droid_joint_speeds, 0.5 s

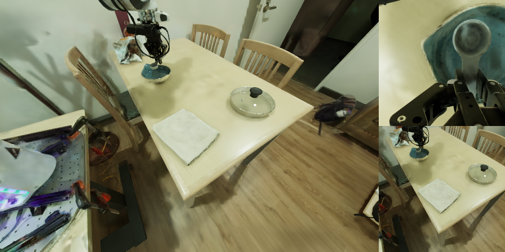R joints 13 35 21 -95 -16 129 5, 595 342 105, 2 0 -100, -59 81 -2, 19. Camera 391 -364 405, 31 54 -78, 87 -50 0

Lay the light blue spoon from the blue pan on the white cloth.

[0.00, 0.00, 0.00, -0.01, 0.00, 0.01, 0.00, 1.00]
